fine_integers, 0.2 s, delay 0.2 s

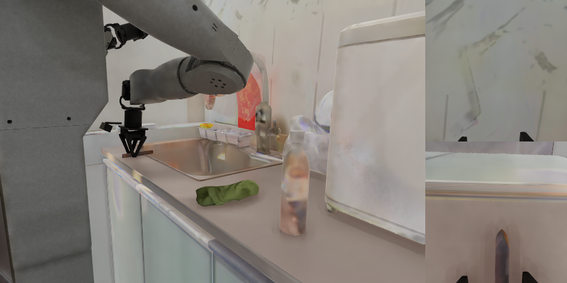R 266 195 781, -9 -2 -100, -8 100 -1, 30. L 426 346 1239, 93 10 35, 7 -99 10, 30. Camera -10 -785 1002, 51 84 -18, 85 -52 0
26611,19513,78094,1188,-30468,239,3046,42623,34615,123898,-17875,-1856,-25754,2982

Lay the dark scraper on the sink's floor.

27034,20228,77975,1086,-30579,-87,0,42633,34586,123895,-17885,-1869,-25750,3001
